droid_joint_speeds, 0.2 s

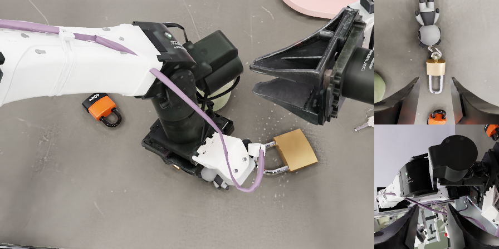R joints 24 51 37 -2 -40 79, 203 -71 278, 41 89 -22, -11 -19 -97, 41. L joints -52 106 70 -48 13 69, 206 34 47, -12 -22 -97, -85 53 -1, 45. Camera -114 -10 728, 48 5 -88, 8 -100 -1

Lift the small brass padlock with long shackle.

[0.00, 0.00, 0.00, 0.00, 0.00, 0.00, 0.56, 0.00, 0.06, -0.02, 0.06, 0.01, 0.04, 0.51]
